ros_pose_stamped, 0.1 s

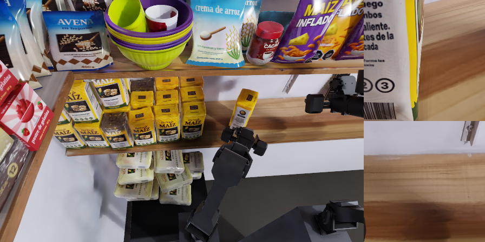R 352 -223 288, 78 2 -63, 1 -100 -1, 86. L 375 -22 65, 83 -48 -29, -50 -86 0, 86. Camera -115 294 794, 62 -3 -79, -5 -100 0
right_pose: {position: {x: 0.3517, y: -0.2231, z: 0.2880}, orientation: {x: -0.902, y: -0.003, z: -0.433, w: 0.007}}
right_gripper: {position: 0.0859}
left_pose: {position: {x: 0.3751, y: -0.0216, z: 0.0648}, orientation: {x: 0.775, y: -0.207, z: 0.576, w: 0.157}}
left_gripper: {position: 0.0859}

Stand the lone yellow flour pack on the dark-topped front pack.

right_pose: {position: {x: 0.3516, y: -0.2231, z: 0.2879}, orientation: {x: -0.902, y: -0.004, z: -0.433, w: 0.007}}
right_gripper: {position: 0.0860}
left_pose: {position: {x: 0.3781, y: -0.0108, z: 0.0721}, orientation: {x: 0.766, y: -0.203, z: 0.588, w: 0.161}}
left_gripper: {position: 0.0860}
